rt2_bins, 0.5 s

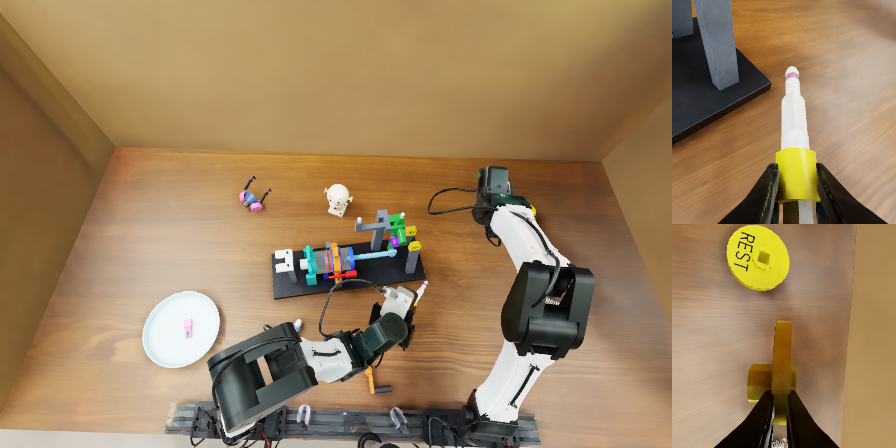R 450 -413 127, 21 -73 -65, -4 -67 74, 9. L 246 -129 67, 62 -63 -48, -57 -77 28, 21. Camera 12 40 895, 49 1 -87, 3 -100 0

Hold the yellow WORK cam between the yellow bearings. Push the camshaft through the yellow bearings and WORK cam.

0 130 143 134 181 112 89 255 127 120 141 87 145 173 231
